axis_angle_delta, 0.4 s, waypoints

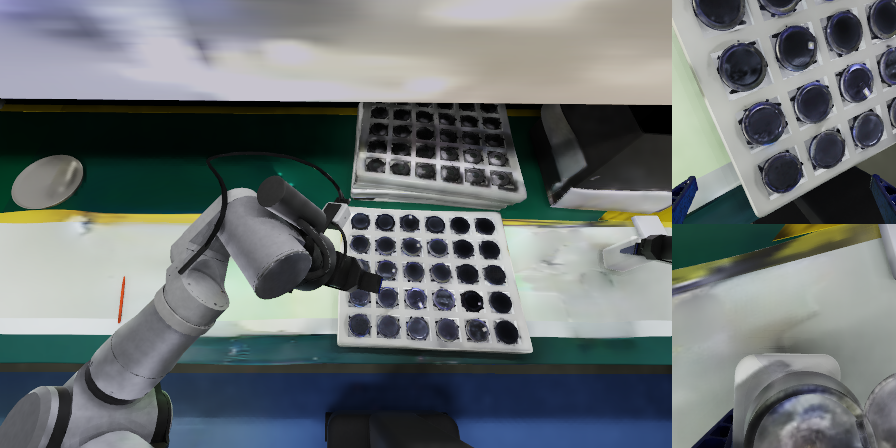R 404 -536 78, 41 -10 -91, -23 -97 0, 52. L 306 167 189, 13 -43 -89, -33 -87 37, 103. Camera 152 199 740, 44 -1 -90, 0 -100 1

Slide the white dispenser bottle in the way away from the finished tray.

right position: 0.4 -1.3 -1.0; rotation: 0.66 -0.60 -0.45 0.4; gripper: 3.8
left position: 0.0 0.0 0.0
